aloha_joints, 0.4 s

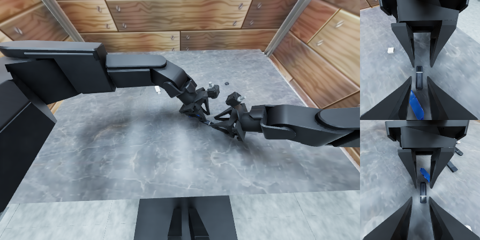R joints -72 61 109 -139 -63 -22 25, 391 -106 44, 36 66 -66, 88 -47 0, 35. L joints 76 -22 -95 96 66 -43 -30, 417 -71 42, -34 -65 -68, -88 48 -2, 31. Torso joints 160. Base. Camera 218 24 367, 49 0 -87, -1 -100 -1
[1.323, -0.389, -1.657, 1.674, 1.153, -0.745, -0.515, 0.31, -1.265, 1.067, 1.909, -2.434, -1.104, -0.378, 0.438, 0.35, 0.160, 0.000, 0.000, 0.000]

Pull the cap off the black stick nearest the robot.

[1.291, -0.383, -1.657, 1.651, 1.118, -0.745, -0.493, 0.32, -1.235, 1.050, 1.927, -2.399, -1.076, -0.378, 0.411, 0.35, 0.160, 0.000, 0.000, 0.000]
